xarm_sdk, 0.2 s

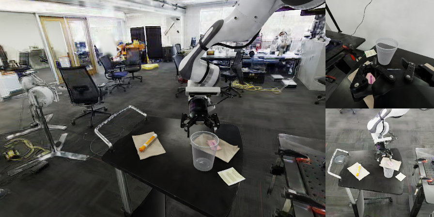R 484 11 78, -31 85 -42, 94 35 2, 84. Camera 370 540 443, 41 -81 -42, -90 -43 -5
arm.set_servo_cartesian([484.0, 11.0, 78.1, 177.2, -65.3, 112.9])
arm.set_gripper_position(847)

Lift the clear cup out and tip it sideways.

arm.set_servo_cartesian([483.4, 8.6, 75.9, 180.4, -65.2, 110.2])
arm.set_gripper_position(850)
